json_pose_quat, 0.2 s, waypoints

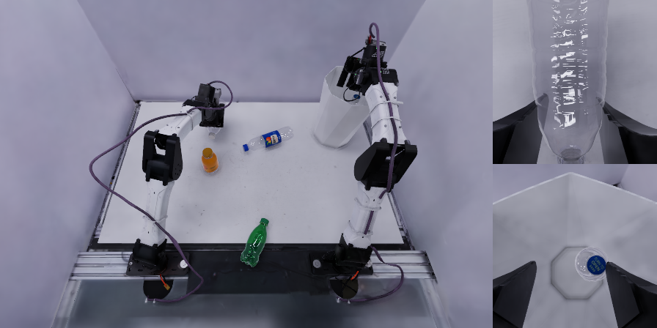R 587 -393 266, 78 -26 -56, -33 -94 -3, 79. L 580 152 53, 59 -13 -80, -14 -99 6, 55. Camera -111 10 854, 51 0 -86, 0 -100 0
{"right": {"position": [0.587, -0.393, 0.266], "rotation": [0.066, 0.870, -0.156, 0.462], "gripper": 0.079}, "left": {"position": [0.580, 0.152, 0.053], "rotation": [0.051, 0.947, -0.055, 0.312], "gripper": 0.055}}

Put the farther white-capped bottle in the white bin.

{"right": {"position": [0.560, -0.373, 0.283], "rotation": [0.023, 0.880, -0.154, 0.449], "gripper": 0.080}, "left": {"position": [0.587, 0.106, 0.096], "rotation": [0.082, 0.910, -0.098, 0.396], "gripper": 0.014}}
